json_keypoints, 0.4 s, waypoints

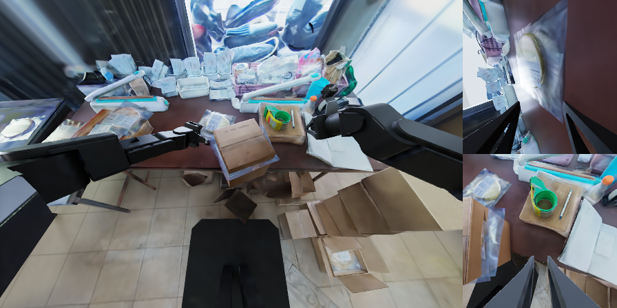R 526 -242 239, 55 15 -82, 27 -96 0, 19. L 657 183 57, 73 -32 -61, -56 22 -79, 62. Base. Camera 219 23 596, 50 1 -87, 1 -100 0
{"right": {"points": [460.2, -260.7, 337.2, 521.2, -223.3, 238.9, 531.6, -261.1, 238.8]}, "left": {"points": [570.0, 221.0, 130.1, 634.2, 191.7, 24.7, 680.3, 173.4, 89.6]}, "base": [0.0, 0.0, 0.000]}

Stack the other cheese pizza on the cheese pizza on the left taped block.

{"right": {"points": [460.2, -260.7, 337.0, 521.0, -222.8, 238.7, 531.7, -261.5, 238.6]}, "left": {"points": [614.2, 178.4, 119.5, 684.3, 145.7, 18.8, 726.0, 127.4, 87.6]}, "base": [-0.1, 0.0, 0.000]}
